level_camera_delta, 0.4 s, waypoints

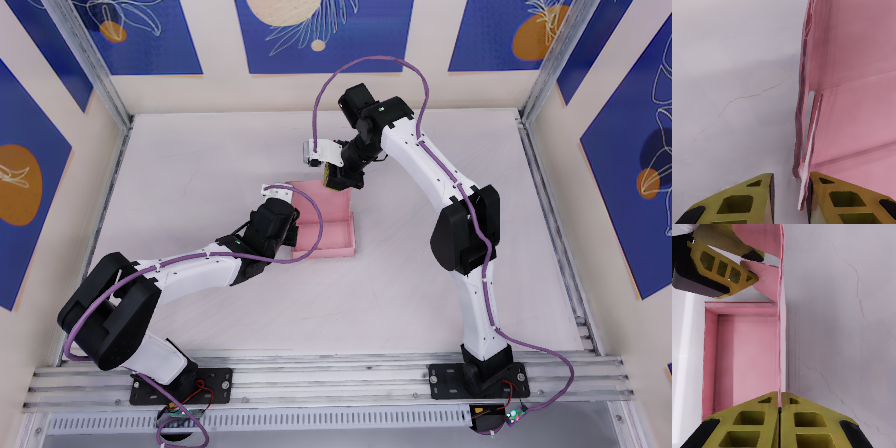R -21 782 568, -55 84 -2, -6 -1 100, 1. L -126 847 531, 10 56 82, 98 6 -17, 19. Camera 955, 0 86 51, 100 0 0

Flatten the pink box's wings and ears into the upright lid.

R500500500500500500499 L505489501494529499499
